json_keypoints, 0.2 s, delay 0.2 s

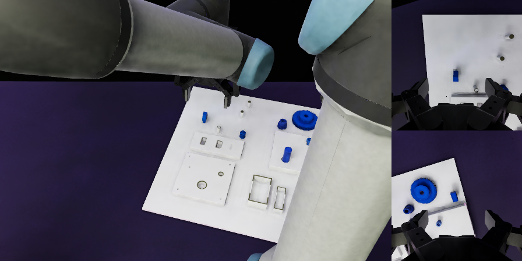R 496 -326 111, 0 0 -100, -54 -84 0, 85. L 564 -33 69, 0 0 -100, -27 -96 0, 85. Camera -115 -3 713, 67 0 -74, -1 -100 0
{"right": {"points": [496.2, -326.1, 231.2, 524.2, -281.8, 111.1, 468.0, -370.4, 111.2]}, "left": {"points": [563.9, -33.3, 188.7, 550.0, -83.5, 68.5, 577.9, 17.6, 68.8]}}

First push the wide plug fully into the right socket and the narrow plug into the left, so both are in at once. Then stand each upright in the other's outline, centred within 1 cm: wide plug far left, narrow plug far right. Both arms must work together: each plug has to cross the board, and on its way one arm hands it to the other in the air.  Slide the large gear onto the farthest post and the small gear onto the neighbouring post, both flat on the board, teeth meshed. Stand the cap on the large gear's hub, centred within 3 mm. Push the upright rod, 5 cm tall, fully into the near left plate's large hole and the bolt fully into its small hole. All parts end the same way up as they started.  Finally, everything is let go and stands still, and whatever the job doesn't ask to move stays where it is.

{"right": {"points": [509.3, -331.7, 189.8, 536.2, -286.8, 69.8, 482.5, -376.9, 69.9]}}
